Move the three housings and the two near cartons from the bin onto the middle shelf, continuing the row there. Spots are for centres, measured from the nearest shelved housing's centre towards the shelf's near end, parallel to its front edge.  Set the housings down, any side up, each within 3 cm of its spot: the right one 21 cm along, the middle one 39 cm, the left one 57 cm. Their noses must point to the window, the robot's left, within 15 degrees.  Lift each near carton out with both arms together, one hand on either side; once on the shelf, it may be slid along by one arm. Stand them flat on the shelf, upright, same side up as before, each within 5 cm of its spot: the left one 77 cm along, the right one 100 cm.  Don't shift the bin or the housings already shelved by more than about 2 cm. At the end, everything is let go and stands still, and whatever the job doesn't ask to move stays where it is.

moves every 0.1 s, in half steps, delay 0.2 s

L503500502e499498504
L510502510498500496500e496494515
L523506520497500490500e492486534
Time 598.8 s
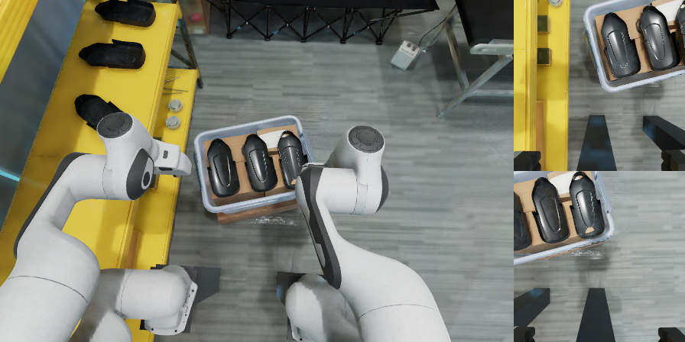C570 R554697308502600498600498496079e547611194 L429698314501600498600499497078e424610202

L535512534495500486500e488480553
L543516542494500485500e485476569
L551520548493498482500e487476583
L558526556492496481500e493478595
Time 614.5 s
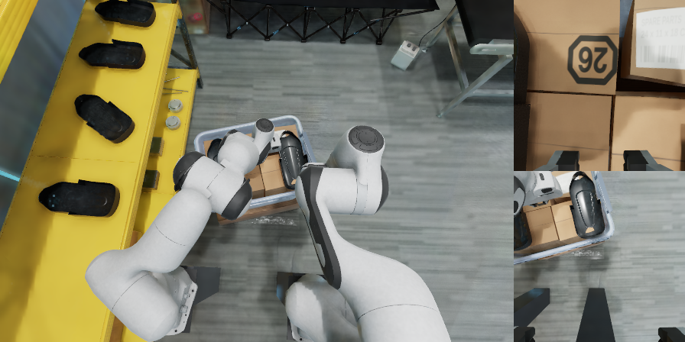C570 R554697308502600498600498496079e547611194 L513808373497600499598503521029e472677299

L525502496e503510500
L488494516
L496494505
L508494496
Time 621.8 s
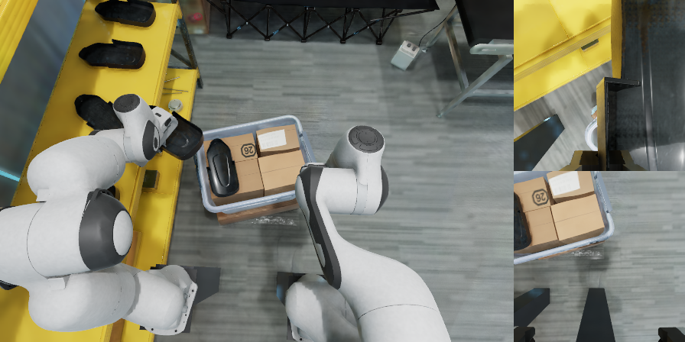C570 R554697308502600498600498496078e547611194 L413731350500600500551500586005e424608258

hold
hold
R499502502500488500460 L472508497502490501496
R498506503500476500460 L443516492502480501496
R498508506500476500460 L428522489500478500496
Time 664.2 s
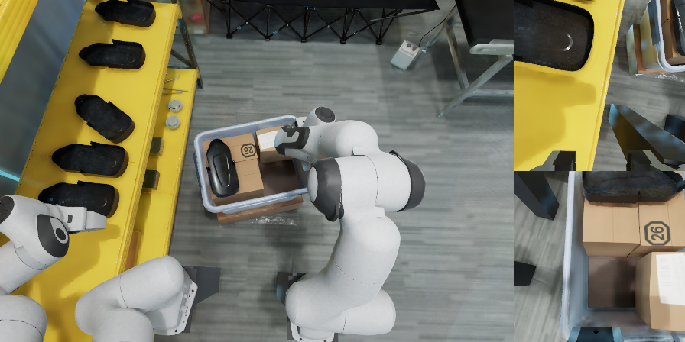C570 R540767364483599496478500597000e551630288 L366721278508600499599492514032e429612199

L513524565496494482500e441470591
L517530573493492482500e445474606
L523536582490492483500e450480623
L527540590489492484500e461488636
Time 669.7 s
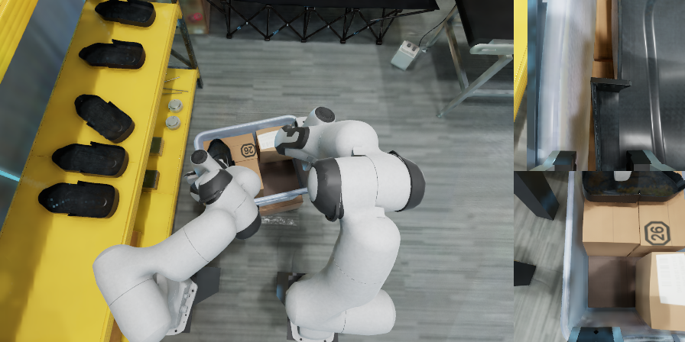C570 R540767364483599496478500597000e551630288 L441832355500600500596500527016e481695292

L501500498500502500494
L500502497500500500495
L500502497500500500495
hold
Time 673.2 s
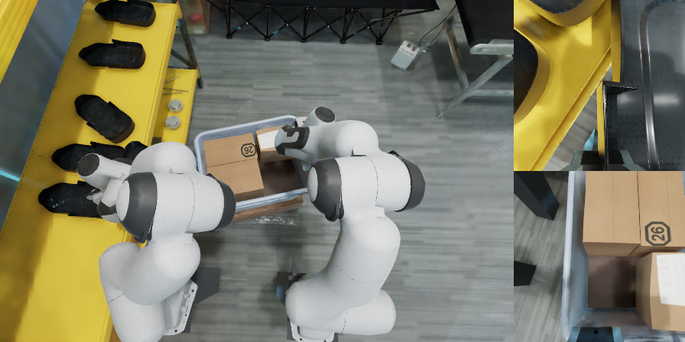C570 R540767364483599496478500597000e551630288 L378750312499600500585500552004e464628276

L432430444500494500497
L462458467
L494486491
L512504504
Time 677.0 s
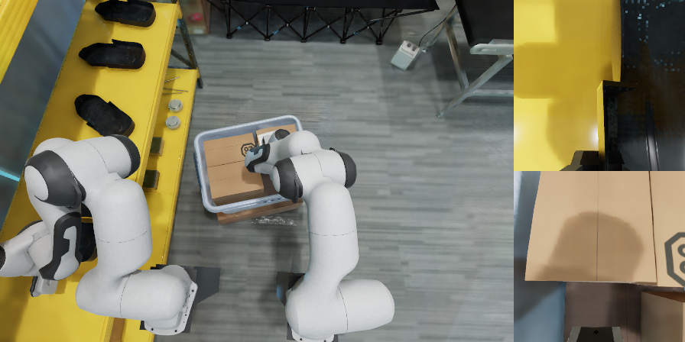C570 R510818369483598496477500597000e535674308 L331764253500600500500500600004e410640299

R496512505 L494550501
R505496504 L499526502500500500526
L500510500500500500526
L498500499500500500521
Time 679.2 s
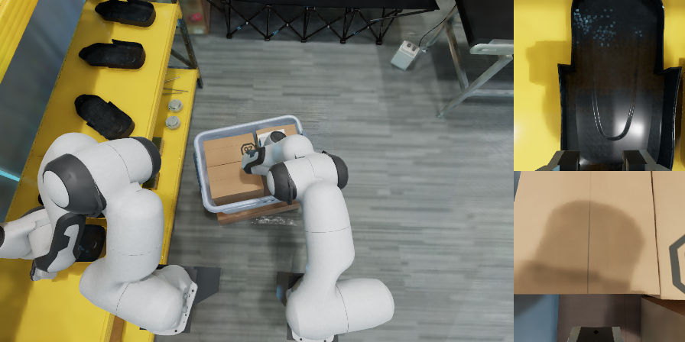C570 R507822370483599496478500597000e533680308 L339748268500600501500499600027e430630293

L527474540e562508491
L538466559
L528480536
L524490528
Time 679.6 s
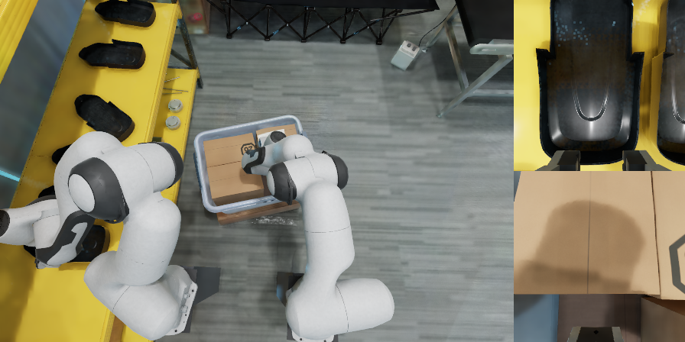C570 R507822370483599496478500597000e533680308 L345743277500600501500499600027e442629290

L527492540
L537488560
L542492561
L538496553
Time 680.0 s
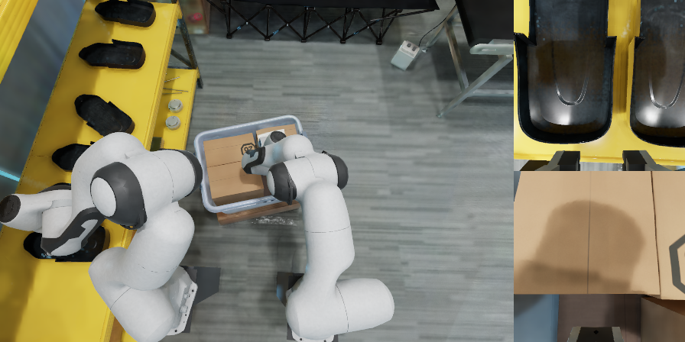C570 R507822370483599496478500597000e533680308 L351741286500600501500499600027e452630287

L535498554
L535498556e544520491
L538500559e544524491
L537500558
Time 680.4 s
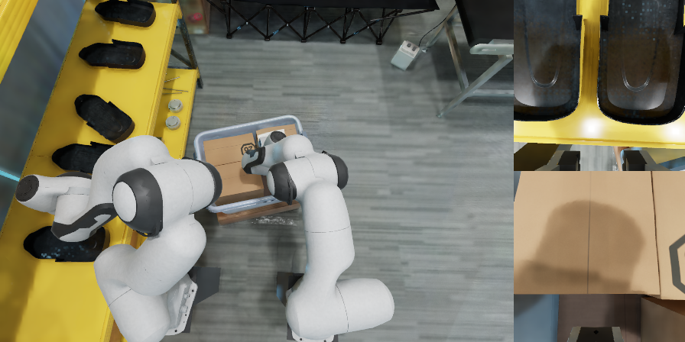C570 R507822370483599496478500597000e533680308 L358741297500600500500500600027e461632284

L537500558
L535498554
L533498552
L522500531
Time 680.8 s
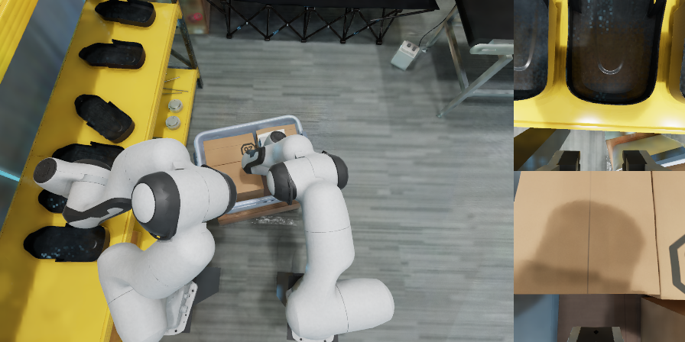C570 R507822370483599496478500597000e533680308 L366741309500600500500500600027e467635281

L516500525500500500540
L515500524500500500540
L519500532500498500527
L516500522499498502506
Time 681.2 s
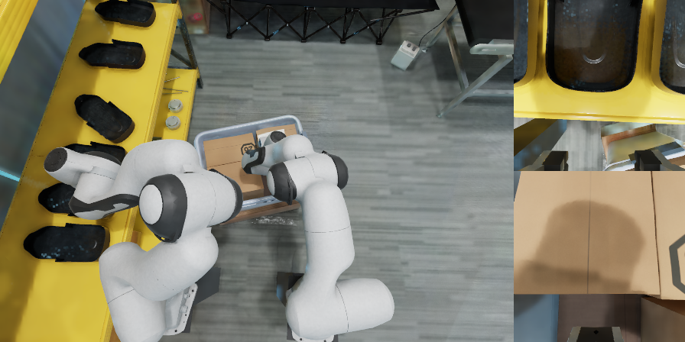C570 R507822370483599496478500597000e533680308 L370741315500600501500499600064e470636280

L511498516
L510498513
L510500513
L509500512
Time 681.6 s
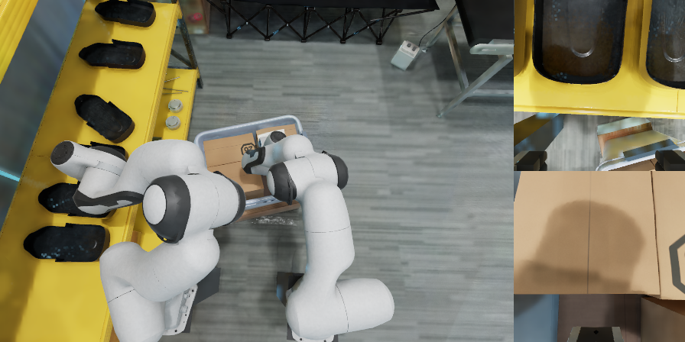C570 R507822370483599496478500597000e533680308 L373741319500600501500499600070e471637280

L508500513
L506498512
L504498505
hold
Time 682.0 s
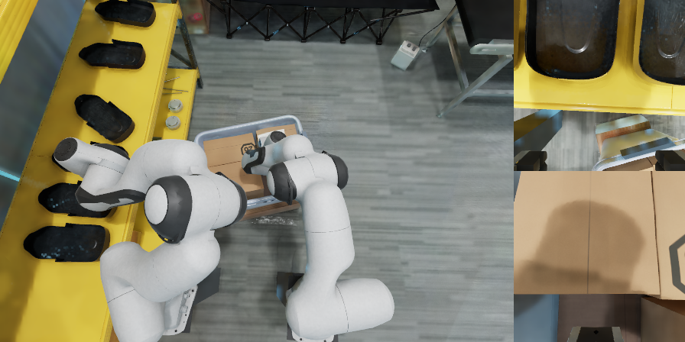C570 R507822370483599496478500597000e533680308 L374741322500600501500499600070e472637279

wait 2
L502502501e502504501
L500512507498500503500e500508507
L496526515492500507500e496514519
L492542524489498512500e492524531
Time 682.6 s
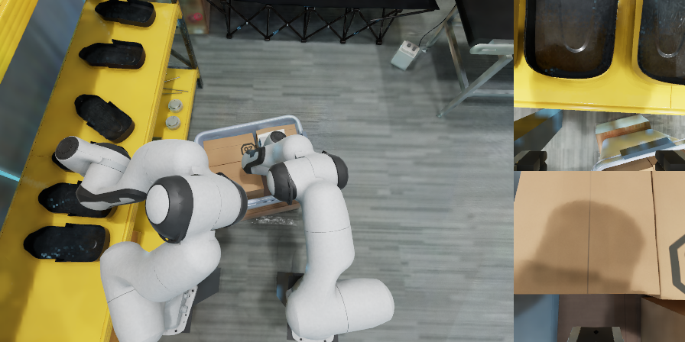C570 R507822370483599496478500597000e533680308 L374741322499600500500500600070e472638281

L492556531488498513500e487530540
L496570535489498514500e482534544
L505586536490498513500e480536547
L516600539492498511500e474540551
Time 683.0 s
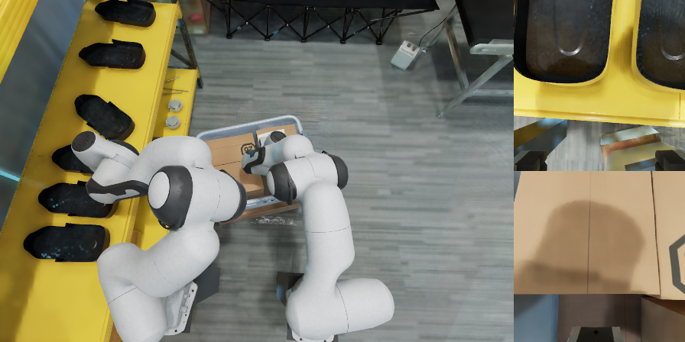C570 R507822370483599496478500597000e533680308 L374752327491599491498508600070e470643287

L526612542493498510500e469544552
L540620543494498508500e464544551
L557626540e462544547
L574626538501496498500e459542544
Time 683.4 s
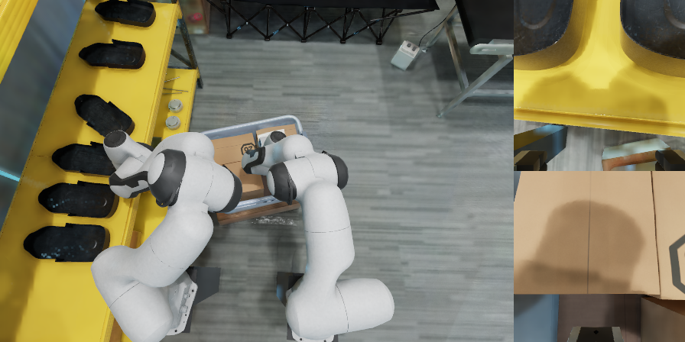C570 R507822370483599496478500597000e533680308 L380775335484598485496514599070e465652296

L588622536506494495500e457540540
L600612537509492492500e455538536
L608598539512490491500e456534532
L613582540511488488500e458530529
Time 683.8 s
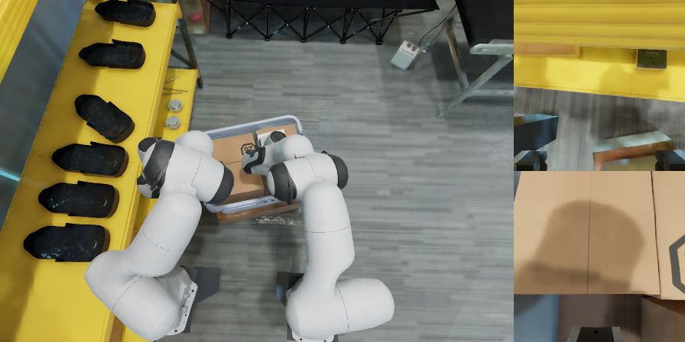C570 R507822370483599496478500597000e533680308 L399800342488598487493512599070e458660304

L611566539514488485500e460526523
L602548537514486485500e463522520
L588532536514486488500e468518516
L573520533510488490500e473514512
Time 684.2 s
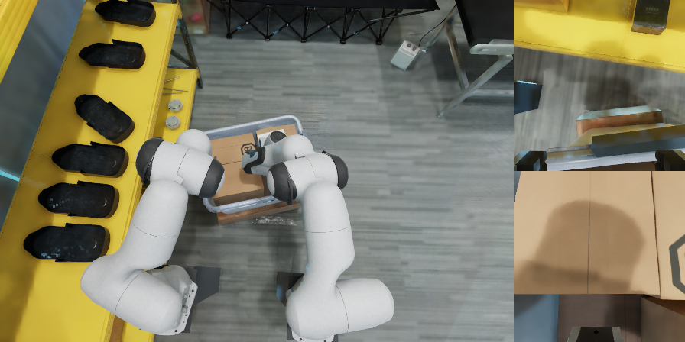C570 R507822370483599496478500597000e533680308 L423815349499600495484505599070e451666308

L554512525509490492500e478510509
L528506516506494495500e485506506
L510502507e493502502
hold
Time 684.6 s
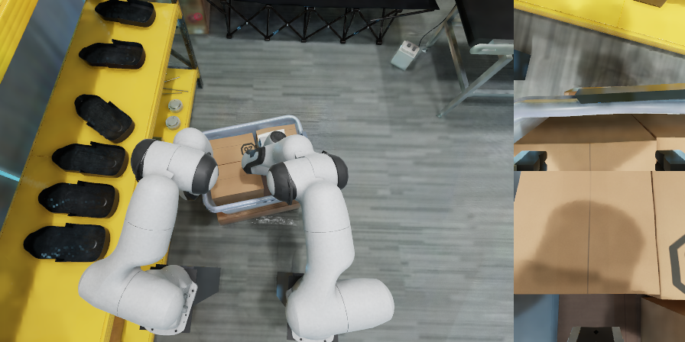C570 R507822370483599496478500597000e533680308 L435818354505600501478500597070e447668310

hold
hold
hold
hold
hold
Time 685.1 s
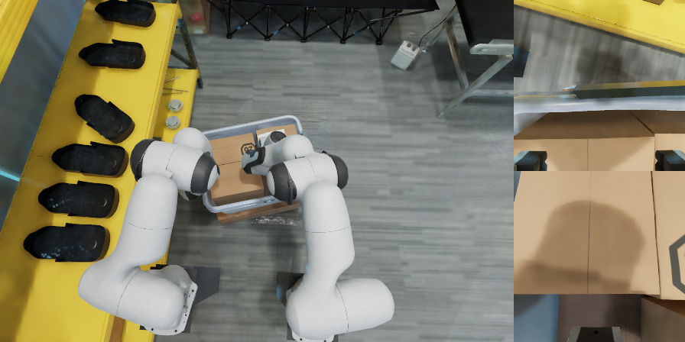C570 R507822370483599496478500597000e533680308 L435818354505600501478500597070e447669311

hold
R498516499 L500512500
R498532499 L501524498
R497544498 L503532500
R498540499 L503530502
R499536502 L503542502
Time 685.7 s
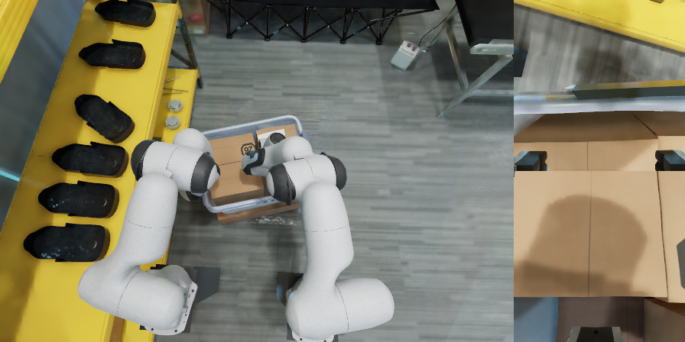C570 R507828369484599496478500597000e533684308 L435822354505600501478500597070e446672311

R500536503 L500558500
R500534503 L497558500
R499528502 L499542504
R499524502 L502524507
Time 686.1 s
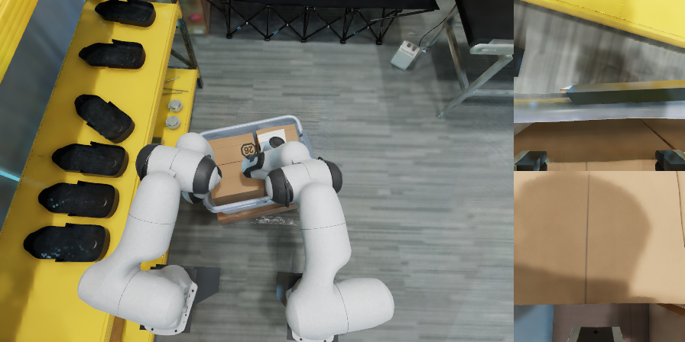C570 R507835369484599496478500598000e532692308 L435832353505600501478500597070e445680312

R499524502 L502524501
R493526500 L500526500
R486524499 L503526502
R487514500 L502514504
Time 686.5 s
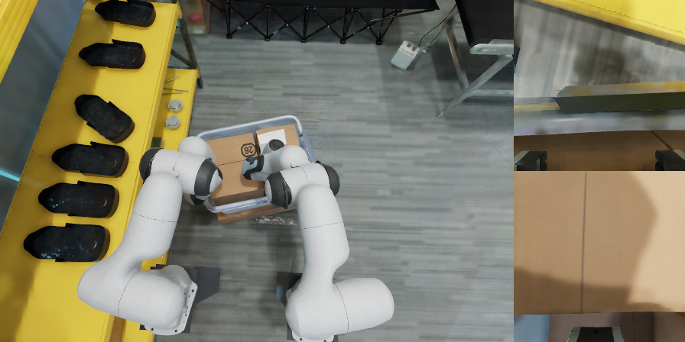C570 R507841369483599496478500597000e532697307 L435837354505600501477500597070e445687313

R487504498 L510506503498498499500
R487496498 L515498504
R482496497 L518498506500500497500
R482496497 L515498504
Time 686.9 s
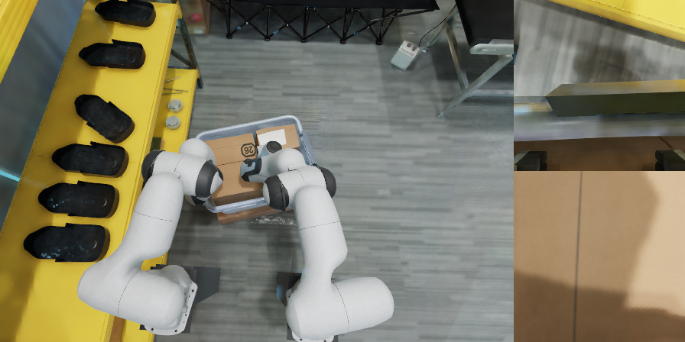C570 R504843369484599496478500597000e530700306 L437839354506600501477500597070e445689313

R479496494 L519498504
R473496492 L525498506
R469498492 L530498507501500496500
R464498491 L534498508
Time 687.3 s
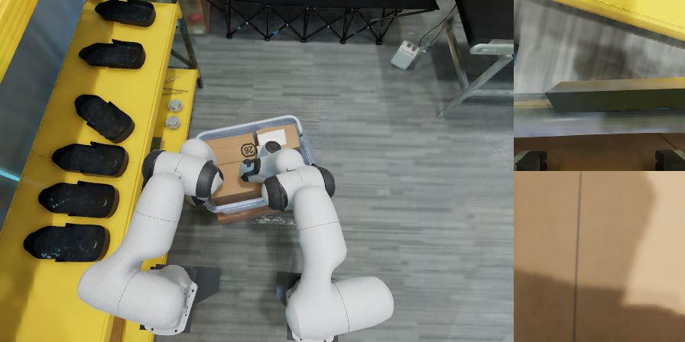C570 R504843369485599497478500597000e530700306 L437839354506600501477500597070e445689313

R464496491 L534498508
R464496491 L533498510
R464496491 L533498510
R466496492 L533498510
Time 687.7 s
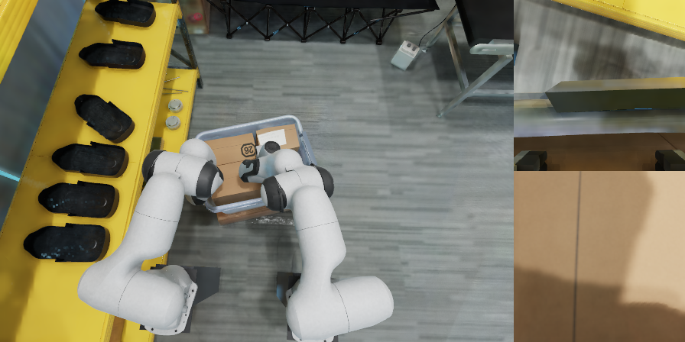C570 R504843369486599497478500597000e530699306 L437839354506600501477500597070e444688313

R466496492 L534498508
R466496492 L534498508
R466496492 L534498508
R466496492 L534498508
R466478492497500508500 L530480507503500492500
R467460490496500512500 L528462506503500490500
R466436489495500516500 L528438506501500488500
R468426489497498518500 L531426506501502488500
R472416487496498519500 L533416502501500488500
R471410486494498521500 L533410500502500487500
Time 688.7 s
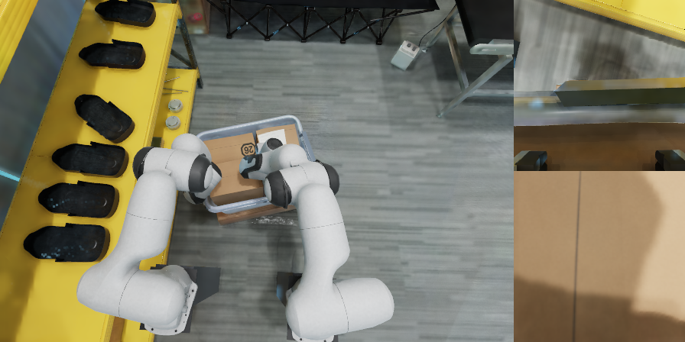C570 R503833369479598495478500597000e534690308 L436830355510600503477499597070e440679313

R471396486493498522500 L530398500502500487500
R471392486493498522500 L533392500501500486500
R472390484495498524500 L532390497500500487500
R472392484495496524500 L531392496501498488500
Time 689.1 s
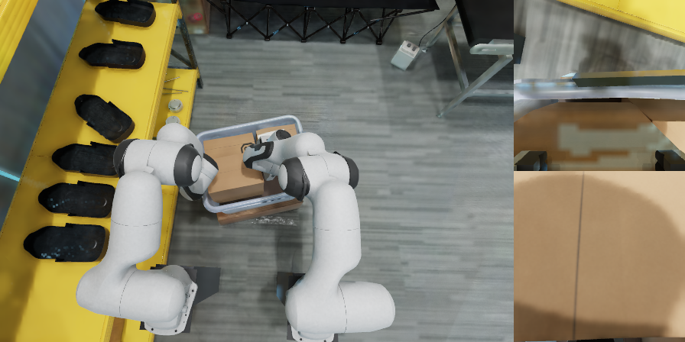C570 R503814369468594492478500597000e543675308 L437810354515599505476499597070e436661310

R472390484492496524500 L532394494501498488500
R472390484492496524500 L530394493500498490500
R471390486493494522500 L530392493500498490500
R472392484493494522500 L532392491499496492500
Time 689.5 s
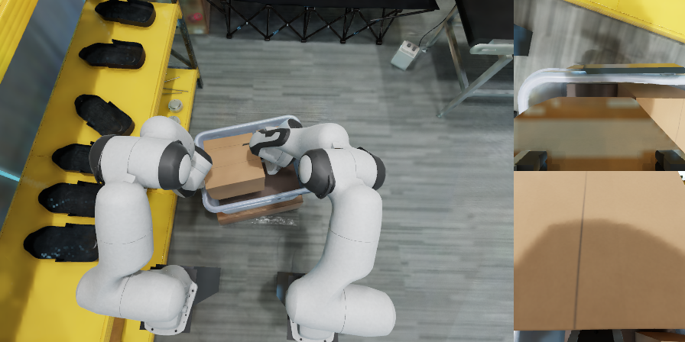C570 R503793369455589489476500597000e553659305 L437789353521598507474498597070e435642301

R472392484493494522500e546444469 L530394490498496493500
R472390484493494522500e545448466 L530392493499496494500
R475392484493492522500 L533392490498496496500
R473394482492490521500 L531394486497494498500
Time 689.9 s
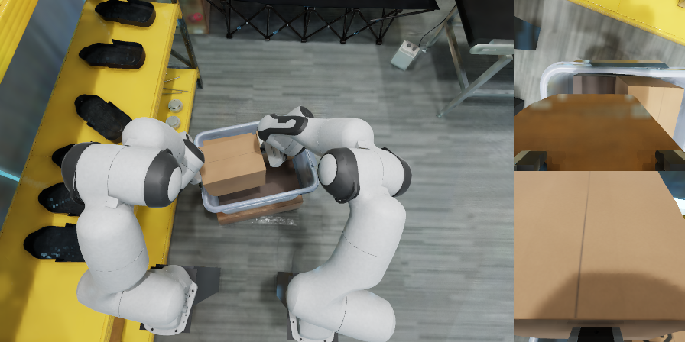C570 R503771369444581485474500596000e562647299 L438767351523597508471498596070e435625286

R470394483493490522500 L528394483497492500500
R472394484493490522500 L529392482496492502500
R472396484492488521500 L530392477495490504500
R469396484490486520500 L528392476494488508500
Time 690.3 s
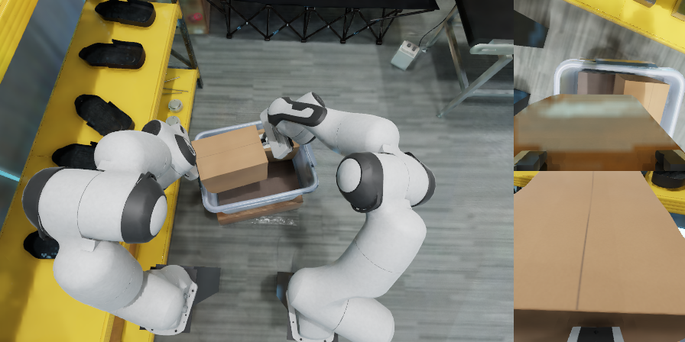C570 R503750369434572478468500595000e568639293 L439746348521597509467498594070e432612267

R460396487490484520500 L519394474496486509500
R455398486489482522500 L516396472494484511500
R440402490486480519500 L503398472494480508500
R430404493485478516500 L495400474496478509500
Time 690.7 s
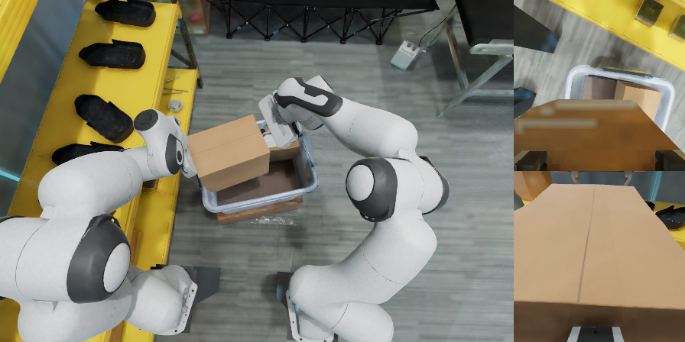C570 R500730369429562468459500591000e569635289 L439725342514599507458500591070e424606246

R412416497486476512500 L479414474498478506500
R402430497486474509500 L471426476498476506500
R429462494491482506500 L490460490500484503500
R464486491495492504500 L512484504
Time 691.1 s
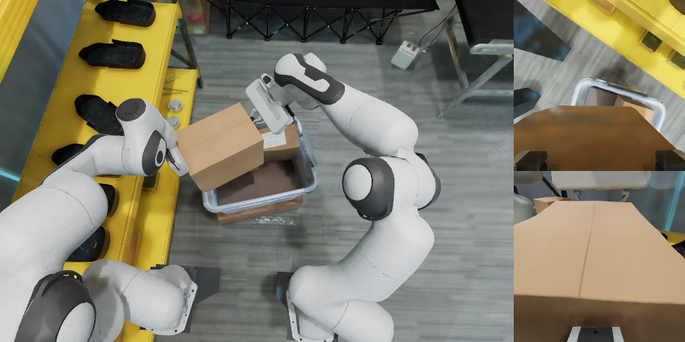C570 R488712370430553453446504584000e567637291 L431708335508600504444501583070e417605229

R489498484 L529502512
R483494482 L523502510
R476492482 L517496508
R476492482 L517494508
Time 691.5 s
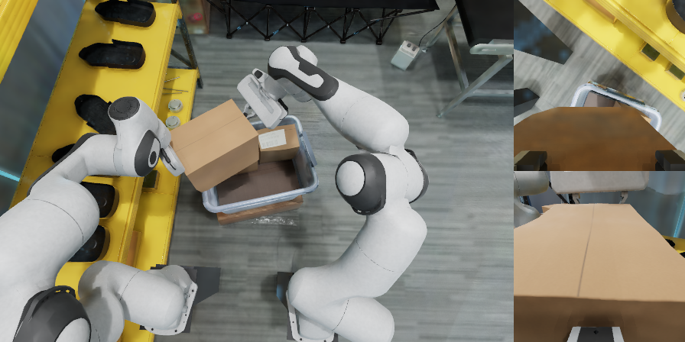C570 R486712371431552450444505583000e564640295 L430706335506600504443500582070e417605224

R478492483 L518494509
R478492483 L518494509
R450482487495490504500 L499484502502492497500
R422472491492484504500 L481474496501486498500
R408468496490480503500 L472466491503482500500
R412476491490482500500 L474472491504484498500
R416478485490482497500 L477482490505486496500
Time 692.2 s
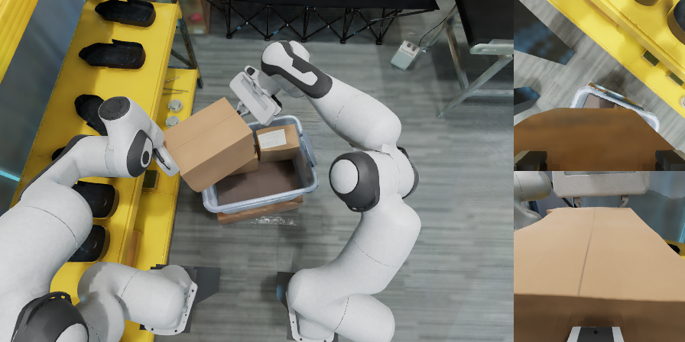C570 R476709373434550444439506579000e560645298 L423703332506600504437500578070e416606221

R413480482491482498500 L471486488504486498500
R412480474491484496500 L468484483507486498500
R418480463488488493500 L470482477508488493500
R420480457488488493500 L470484473509490492500
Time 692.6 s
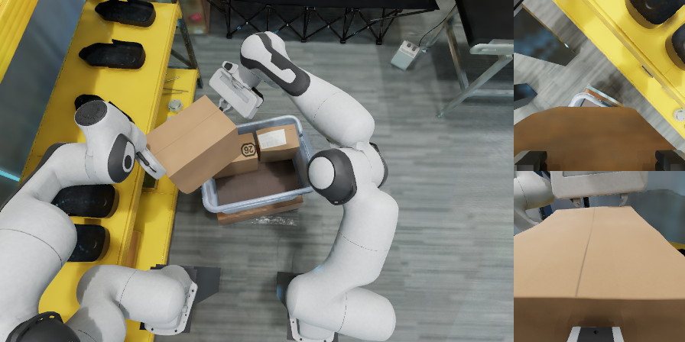C570 R463706372441550436432512572000e549653303 L414700327506600506430500572070e416608212

R420478450486488492500 L467486470510492493500
R424482448484490491500 L470486467510492493500
R426482445487490490500 L472488467510492493500
R429482441487492490500 L472488464510494493500
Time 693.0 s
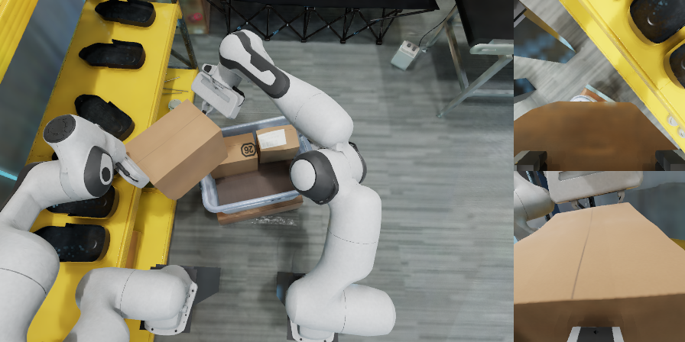C570 R451704366448548429430523567000e540656304 L404698318510599511426500567070e416612200

R431480435487492488500 L470490463510496493500
R434482435487492490500 L473490462512496491500
R433480432487494490500 L473490460512496491500
R436480432487494488500 L473490460512496491500
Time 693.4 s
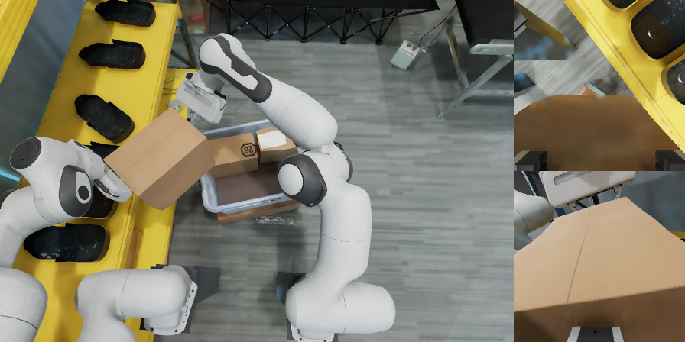C570 R440703357456548424430534563000e533657303 L394696308514598517424500565070e419619188

R439480432487494488500 L474494461510498490500
R440482430487496488500 L476494459510498490500
R441480428487496488500 L476494459510498490500
R444482428488496489500 L477494460512498491500
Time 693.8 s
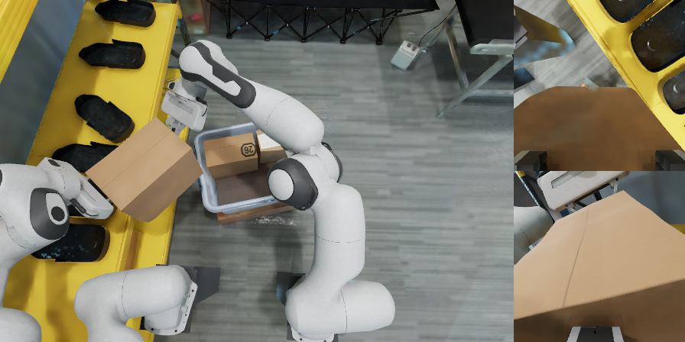C570 R430701347462546420433546558000e527657301 L385695297519595523423500564070e425626178

R441482426488496489500 L476496459512500491500
R441482426487498488500 L478498459511500488500
R444484428487498488500 L479496462511500488500
R444484425487498488500 L477494460511500488500
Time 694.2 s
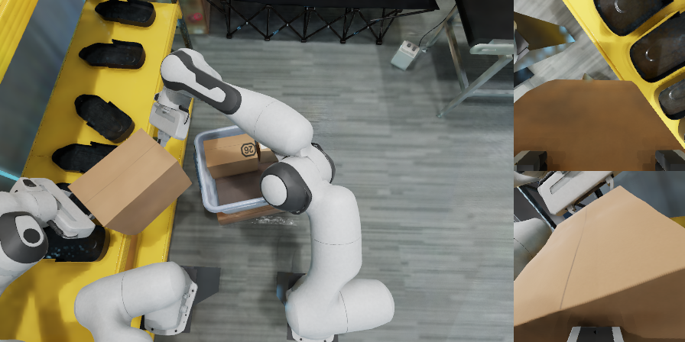C570 R421699335468544416438557554000e523655299 L376693286523593530423499563070e432633172

R445484424487498488500 L477496460510500490500
R447482425488498489500 L479498462511502488500
R447482425490498487500 L479498462511502488500e500524483
R448482423488498486500 L479498462510502487500
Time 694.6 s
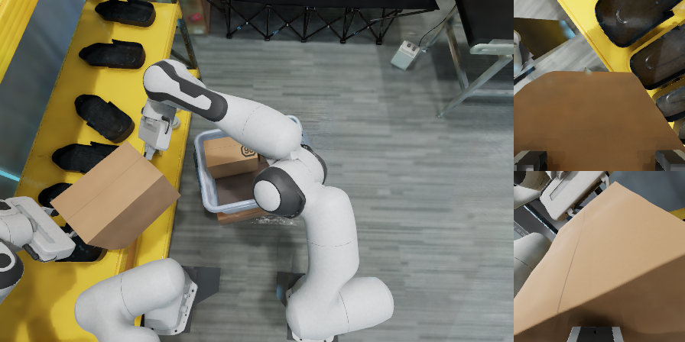C570 R413698323473540413444567548000e518655297 L368692274528589537422498563070e436637169

R447486425487498488500 L479498462511502488500
R447486425487500488500 L480498463511502488500
R448486423487500488500 L479498462511502488500
R448486423487500488500 L479498464510504490500
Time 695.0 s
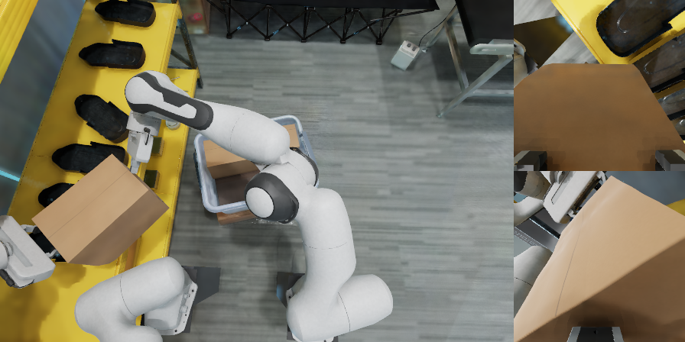C570 R405696312478537410452576543000e513654294 L360691263533584543423498563070e437640167

R448486423487500488500 L476498465510504487500e486496499
R448486423487500488500 L476500465510504487500e480490503
R448486423487500488500 L475500466510506487500
R447488425487502488500 L474500468508506489500
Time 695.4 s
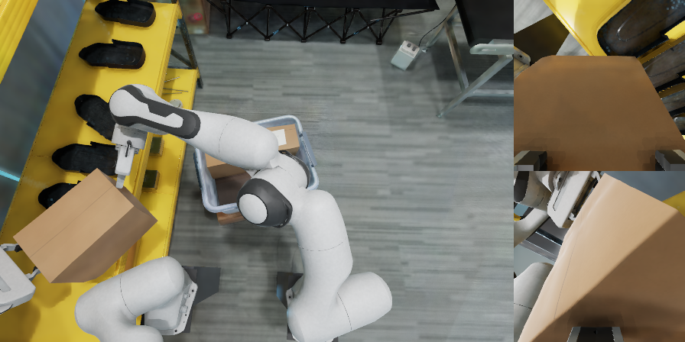C570 R398695299482531407460584536000e509655292 L352691251538579548423498564070e436641167

R448488426487502488500 L474500468510506487500
R449488424487502488500 L474502468510506487500
R448488423487502488500 L472502467508508489500
R448488423487504488500 L470502467508508489500e456490505
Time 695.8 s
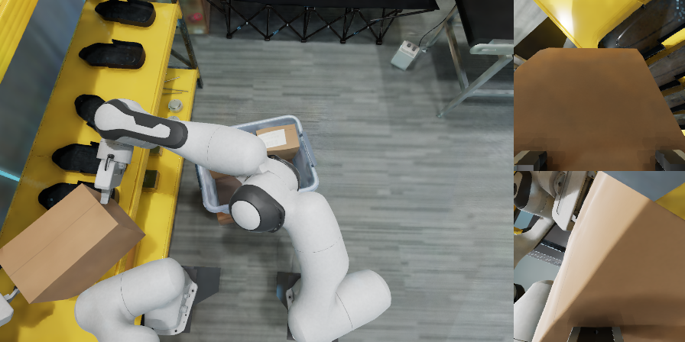C570 R390694287485526405470591529000e504656289 L343690240542574552424497565070e431640167

R449492424486504489500 L470502470507510488500e452486507
R448492423486504489500 L468502469507510488500
R448492423487504488500 L467504470508510489500
R447492425487504488500 L468506469508510489500
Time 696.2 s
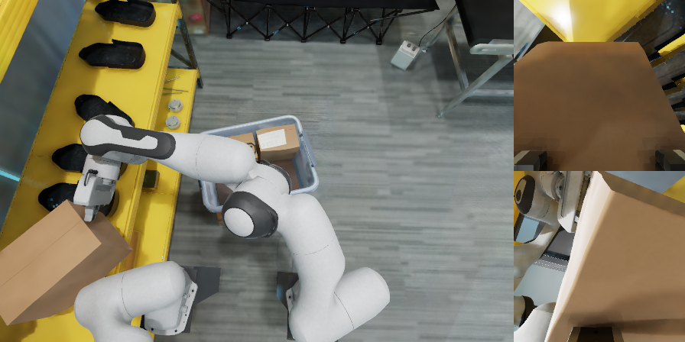C570 R383694275486518403480596521000e499658286 L334690230547570554427497568070e422639167

R448492426486506489500 L466508469506512489500
R448496426484508488500 L463506472506514489500e434506508
R450498427486508489500 L462508474506514489500e432508511
R449500424486510489500 L462512474503516490500
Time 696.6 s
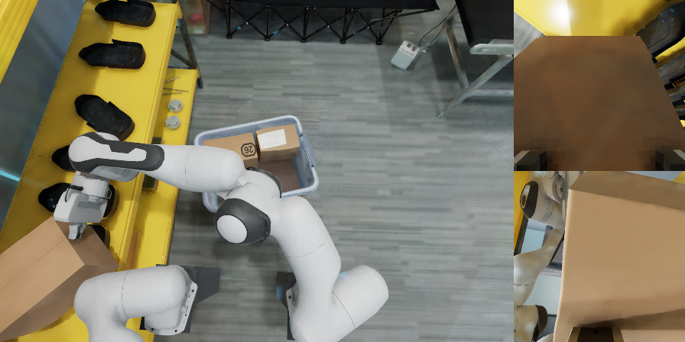C570 R375694262484511402490599512000e495660283 L324691220552566555431495572070e411641167

R449500424484512488500 L458514476502518491500
R453504427484512491500 L458516479500520493500
R453510430484514491500e484516491 L457520488499522494500
R452514431483518490500 L454524491497526498500
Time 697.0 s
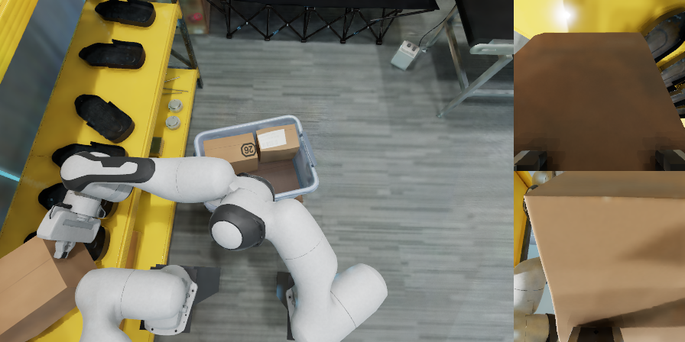C570 R367696249479502402499600502000e492662281 L312694212558564550438495578070e396644170

R457514438485518494500 L458526496497526498500
R460518443486522495500 L460532510494528501500
R463522450488524496500 L462538517492530507500e440512537
R475516464491518498500 L482528517493522502500e464502528
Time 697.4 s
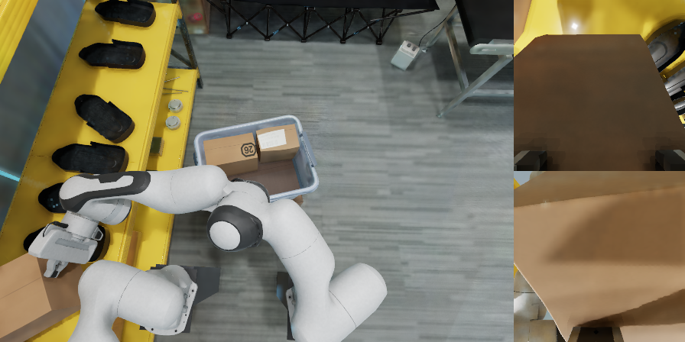C570 R361701238469494405506599492000e490665280 L300699210562568539451495587070e382649175

R474520468491518498500 L486530519493522502500
R470526467490522500500 L481540518495526506500
R474526465493518500500 L485540516495524504500
R474532471493516500500 L490546520494520501500
